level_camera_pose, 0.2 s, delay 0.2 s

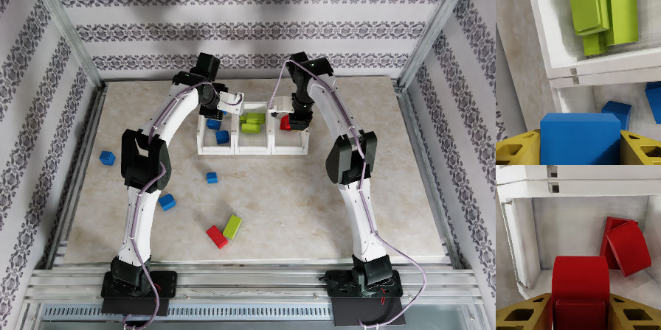R 143 846 640, -8 99 11, 2 -10 99, 31. L -94 836 696, 26 87 42, -20 48 -86, 47. Camera 960, -1 87 49, 100 1 0
R536712410492599511502490599031 L476709424526587542480548414047

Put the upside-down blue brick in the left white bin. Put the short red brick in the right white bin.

R535710411491599513502487599000 L477709424526587542480548414001
